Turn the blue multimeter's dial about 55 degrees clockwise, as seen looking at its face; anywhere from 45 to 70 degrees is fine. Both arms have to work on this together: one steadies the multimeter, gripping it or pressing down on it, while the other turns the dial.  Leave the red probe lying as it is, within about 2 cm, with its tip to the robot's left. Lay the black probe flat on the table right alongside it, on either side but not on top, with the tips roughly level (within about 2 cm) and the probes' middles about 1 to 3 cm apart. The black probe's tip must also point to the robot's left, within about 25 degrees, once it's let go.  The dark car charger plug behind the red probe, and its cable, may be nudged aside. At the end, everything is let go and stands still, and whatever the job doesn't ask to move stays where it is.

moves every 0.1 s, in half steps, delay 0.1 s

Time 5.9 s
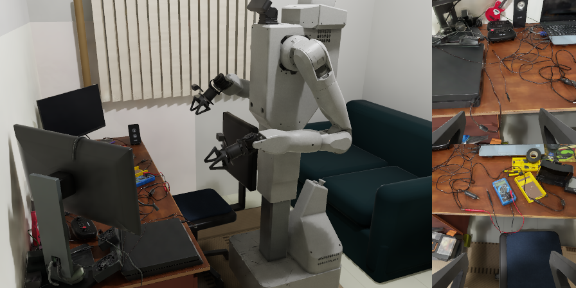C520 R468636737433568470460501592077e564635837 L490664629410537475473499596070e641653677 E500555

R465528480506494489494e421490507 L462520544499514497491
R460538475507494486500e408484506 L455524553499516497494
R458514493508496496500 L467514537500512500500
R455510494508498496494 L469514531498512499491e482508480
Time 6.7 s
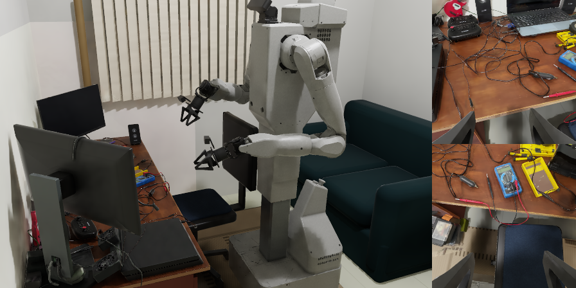C520 R457650730446580472454500589065e544636831 L476674646409540492491499600052e633655672 E500555

R458512487507496492494 L463512542498514499490
R457532478509494486500 L454522555499516497495
R459510491508498496500e430452506 L466512534500512500500
R459506491508498496494e433452503 L468508529498510499491e471490487
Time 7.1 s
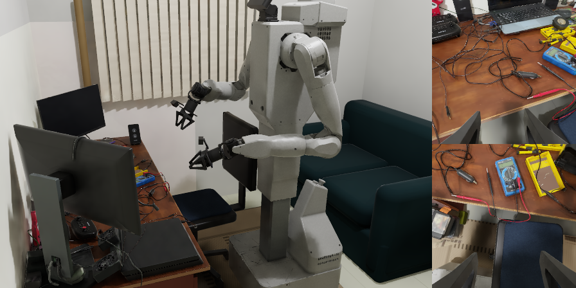C520 R451654727452584474451499587059e532630831 L469676655408540500500500600041e627655670 E500555

R457516488510496491494e436460489 L462516539498514499491e465492485
R449522481509496488500 L456524554499516497494
R461506485504498495500 L467508537500512500500
R463510484505498493493e440470488 L467508531498510499491
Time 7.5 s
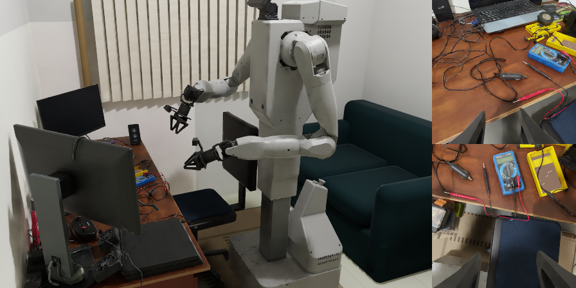C520 R444659724457588478449497586053e521625830 L463680664409541508509500600032e621655668 E500555

R463522480508494490493e423456489 L461516541499514497491
R455534479509492486500e408448483 L454524555499516497494
R442510489508498495500e421450488 L465508538500512500500
R439510486509498493494e422454480 L464508534500510500490
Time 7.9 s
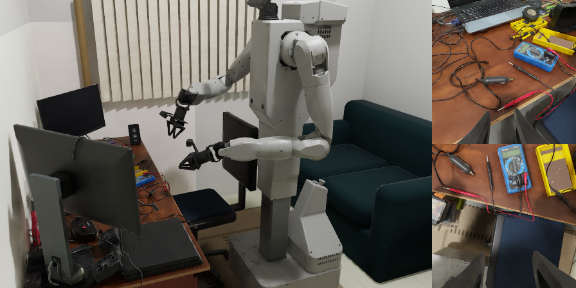C520 R441665721465591480445497583045e511621827 L456685672411543516518501598023e614656666 E500555

R441518480508496490494e419452472 L462516546500514500490
R440526478509494488500e414448466 L456526556499516497495
R451514484507496492500e430450476 L466510541500512500500
R445514482507496492494e429450467 L463506535500510500494
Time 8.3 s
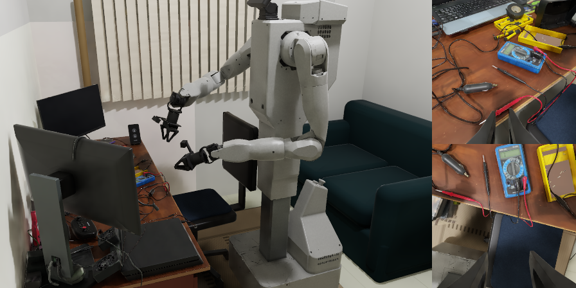C520 R435670718471594483442497582039e500614823 L450689681414544524527500596013e606656666 E500555

R440518478508496490494e422444458 L461514543500512500494
R434522476509494488500e414436449 L455526554499516497500
R446514478507496492500e428440458 L465508542500512500500
R443516475508494490494e425438449 L463504537500510500496
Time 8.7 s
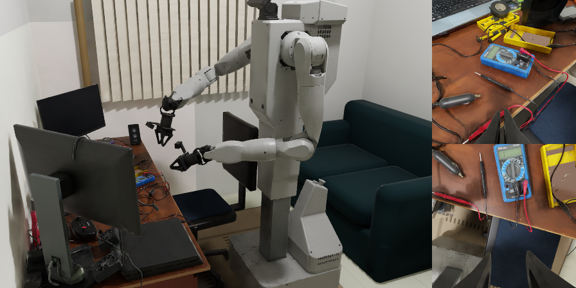C520 R430675715478597487440497580033e490607818 L443693690417545532535500593004e597656666 E500555

R436520472509494488494e419430438 L457512542500512500500
R428524469509494486500e412418422 L455528554499516497500
R441514474508494490500e426424436 L466506539500510500500
R434518471511494489494e421420419 L460506532500508500500
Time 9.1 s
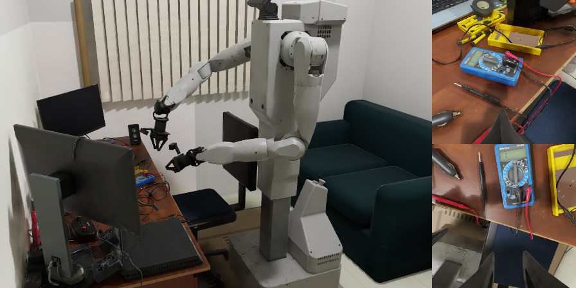C520 R424681712485598490437498578027e480599810 L437697698420546538543500590000e588656666 E500555

R428520469511494489493e422420407 L456514533500506500500e446488497
R426520468511494489500e427422398 L460528534501508498500e442486495
R436510472507494492500e441434412 L468506522
R440504471507494492500e448436415 L472504513
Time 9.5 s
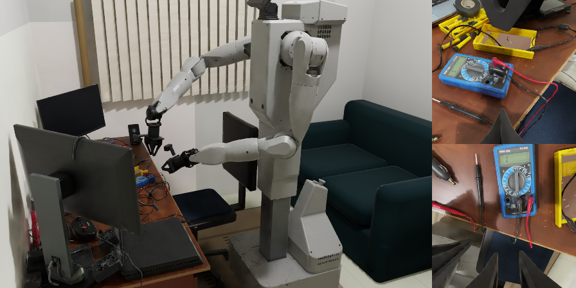C520 R418687709493600494434500575020e471590799 L431702704422547542547500588000e579654667 E500555

R446498473506496496500e458444423 L474508512
R455492473505496498500 L477512515
R470494476 L480506514e473490492
R479494482501498498500 L481502510e475492486
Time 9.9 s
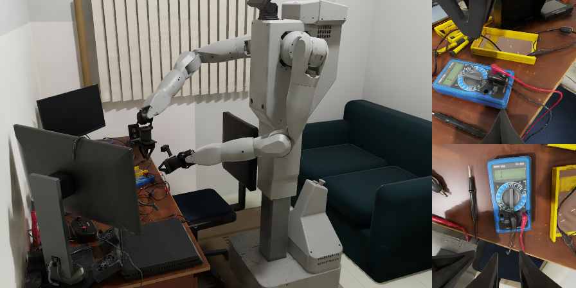C520 R411689705496600498432499574020e465583787 L427704706422546542546499589000e574653667 E500555

R487500489 L485500505
R487506500505498498500 L485504494
R490508498503498499500 L486508497
R497504497504498495500 L490500503
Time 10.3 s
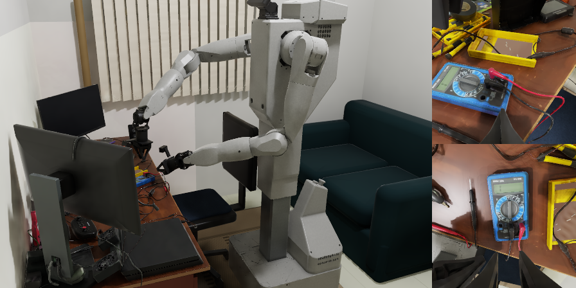C520 R407689704496600498433499574020e465581782 L425707706422547542547499588000e570649667 E500555

R498502493505498493500e510478455 L488490508e463420503
R500502494505498493500e510480461 L488484508e467430496
R501496496504498495500e507482475 L492486499e478450496
R505492498 L494486493
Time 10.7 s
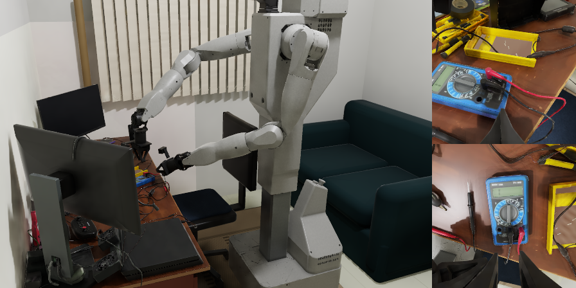C520 R407690703498600498432500573020e466580777 L424707708422547543548499588000e566642667 E500555

R504496501 L497490497
L499494502
L498496499
hold
L499496502
L499496502
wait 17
R498512499500500500500 L495502502
R498530499 L490508503
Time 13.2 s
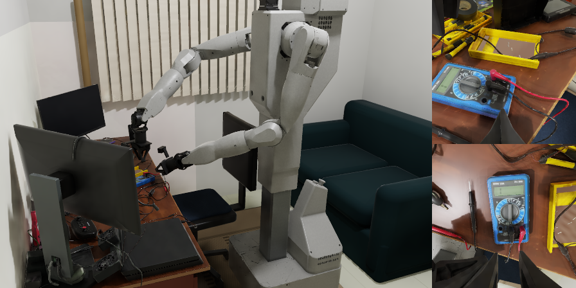C520 R407690703498600498431500573020e466581775 L423706707422546542547500588000e565640667 E500555

R496554499 L483516504
R498568495500498500500 L479518505
R501552492e528556472 L484512503e468484494
R503544491e528554476 L486508503e471486491
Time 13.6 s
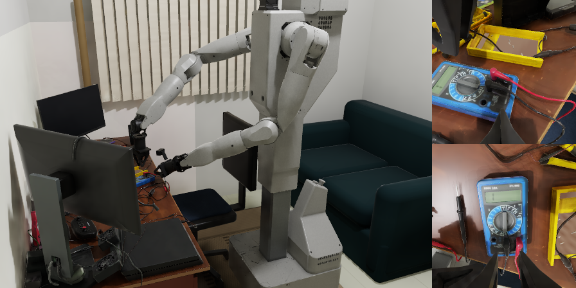C520 R405701704497600500431498572020e469587771 L421710708422546542546499589000e560638668 E500555

R506542496499500497500 L488510498
R501546509 L488514487
R498528495 L490512492
R499520487e522534481 L494510498
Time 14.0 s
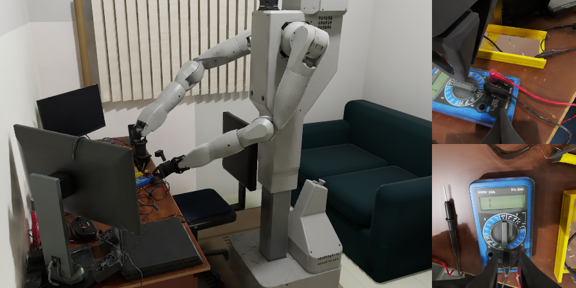C520 R405709705498600500431499572020e473594766 L419713708422546542547500588000e556636668 E500555

R498514489e523534485 L496506505
R510522497 L497504503
R512524507 L498506499e487492489
R503516499 L499508497e486492486
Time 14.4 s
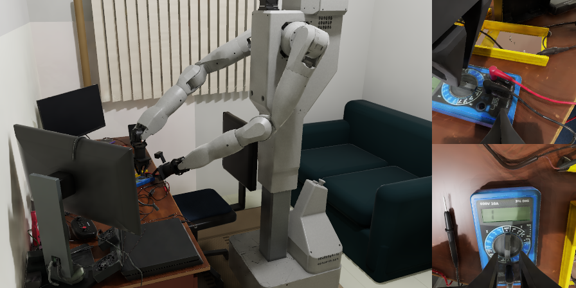C520 R406712704498600499431499572020e476599763 L418714709421545542546499589000e554635669 E500555

R498510495 L498510493
R498506489e513516488 L499512487
R500502489e512514492 L503512491
R506506496 L503514491
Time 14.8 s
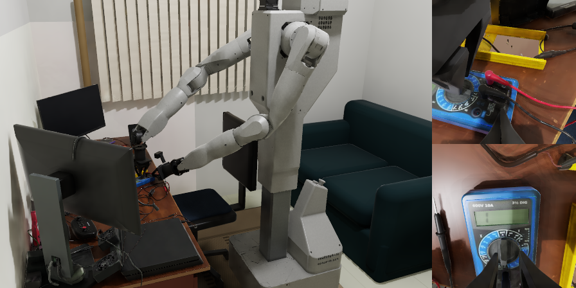C520 R404713703497600499430499572020e477601762 L417714710421544543548499588000e552634668 E500555

R508506501 L503512491
L503508491
R500496496 L504508489
R500494496 L505508491
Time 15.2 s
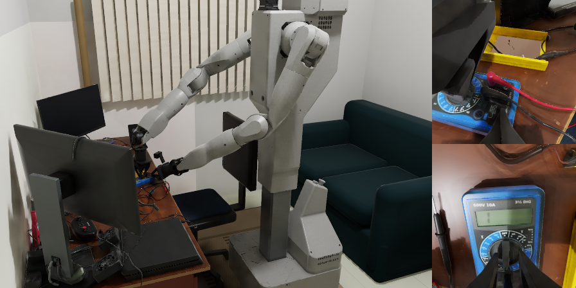C520 R405714704498600499430499572020e478602761 L417714710421544543548500588000e552634668 E500555

R500496496 L505506493
R499496497 L505506493
L503506493
L504504495
